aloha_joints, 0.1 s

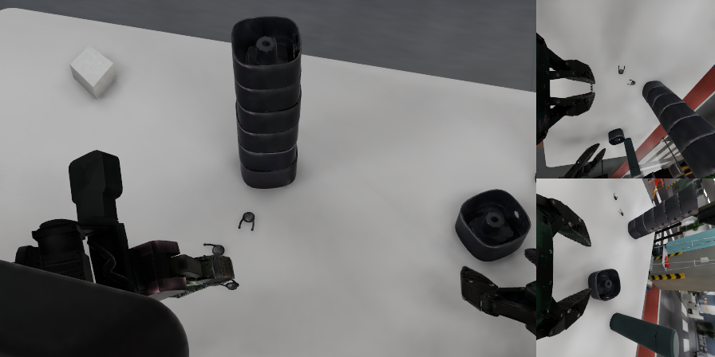R joints -13 -56 28 -87 -51 18 22, 528 -304 55, 64 51 -57, 54 -83 -14, 87. L joints -15 37 -42 -121 107 14 59, 407 17 87, 49 -41 -77, 21 -81 55, 20. Camera -13 -144 951, 55 13 -83, 23 -97 0
[-0.253, 0.653, -0.741, -2.103, 1.862, 0.250, 1.034, 0.21, -0.226, -0.982, 0.484, -1.520, -0.887, 0.318, 0.390, 0.91]

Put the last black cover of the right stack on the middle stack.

[-0.444, 0.701, -0.799, -2.040, 1.918, 0.519, 1.056, 0.00, -0.357, -0.916, 0.529, -1.298, -0.681, 0.202, 0.563, 1.00]
